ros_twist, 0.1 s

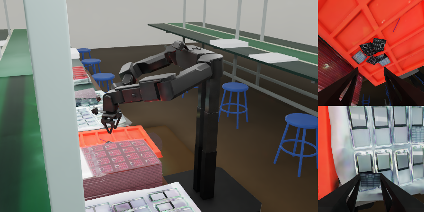R 582 -207 73, 32 -13 -94, -5 -99 12, 47. L 650 161 134, 0 0 -100, -63 -78 0, 62. Base. Camera 1007 1655 812, -36 -87 -34, -93 38 0

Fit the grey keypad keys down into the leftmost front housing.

right_twist: {linear: {x: -0.030, y: 0.029, z: -0.031}, angular: {x: -0.02, y: 0.02, z: 0.07}}
right_gripper: {position: 0.042}
left_twist: {linear: {x: 0.000, y: 0.000, z: 0.000}, angular: {x: 0.00, y: 0.00, z: 0.00}}
left_gripper: {position: 0.063}
cmd_vel: {linear: {x: 0.000, y: 0.000}, angular: {z: 0.00}}
